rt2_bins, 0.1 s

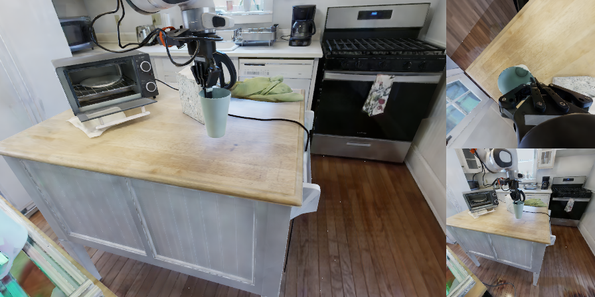R 553 -167 151, -6 -9 -99, 41 91 -11, 4. Camera 25 -564 383, 70 47 -53, 53 -85 -5

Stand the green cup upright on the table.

0 128 124 124 128 128 130 255
